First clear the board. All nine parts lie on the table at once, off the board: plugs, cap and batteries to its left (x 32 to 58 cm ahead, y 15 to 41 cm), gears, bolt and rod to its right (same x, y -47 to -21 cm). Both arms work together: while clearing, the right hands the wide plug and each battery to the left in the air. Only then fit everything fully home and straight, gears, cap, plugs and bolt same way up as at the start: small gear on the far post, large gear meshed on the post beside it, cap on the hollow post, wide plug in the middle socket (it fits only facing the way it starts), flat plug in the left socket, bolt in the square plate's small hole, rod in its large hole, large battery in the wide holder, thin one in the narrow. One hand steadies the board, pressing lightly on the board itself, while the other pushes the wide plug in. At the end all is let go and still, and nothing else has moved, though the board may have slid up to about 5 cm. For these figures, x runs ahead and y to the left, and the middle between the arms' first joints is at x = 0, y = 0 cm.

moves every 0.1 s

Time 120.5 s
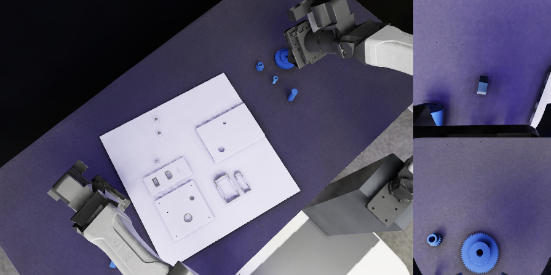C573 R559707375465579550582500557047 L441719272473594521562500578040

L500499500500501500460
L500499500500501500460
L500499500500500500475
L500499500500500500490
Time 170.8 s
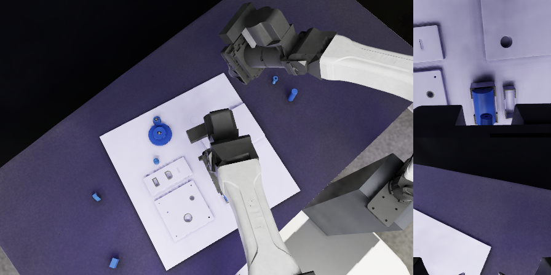C573 R519693358443571541558500581041 L515703285496599510590499543012

R563494506506510507500 L535517522501491501490
R564510499504510505500 L515525512500492501490
R565524495502510502500 L500525507501493502490
R553529494501508501500 L495516505502494502490
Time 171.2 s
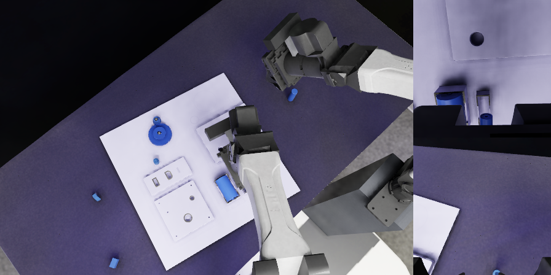C573 R544703356451574546568500573041 L523711287496600508588500547012

R540526494500506500500 L495510507503496502490
R516507499503503503500 L495506509503497502490
R501491503506501506500 L495506507502497502490
R493482506507500507500 L495504504501497502490
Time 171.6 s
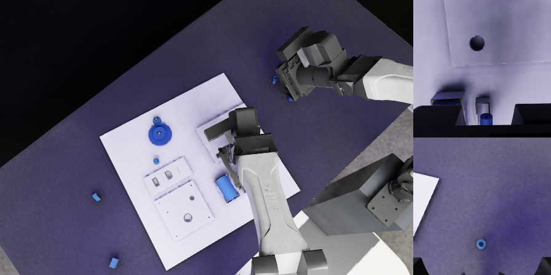C573 R552711355456578545571500570041 L522713288495599509588500548012

R494482505507500507500 L495502503
R496485503506500505500 L496500502
R497486502505500505500 L495500502
R497489501504500504500 L495500502
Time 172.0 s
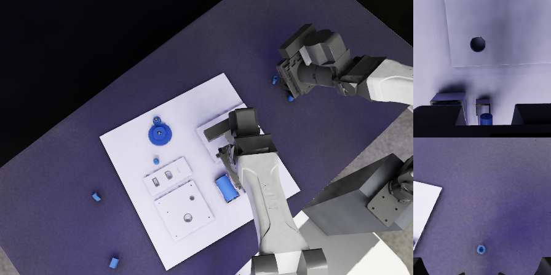C573 R551707356453574548571500570041 L522713289495599510587500549012

R498494500503499502500 L495500502
L497499502
R501503498 L498499502
R501502499 L498498502
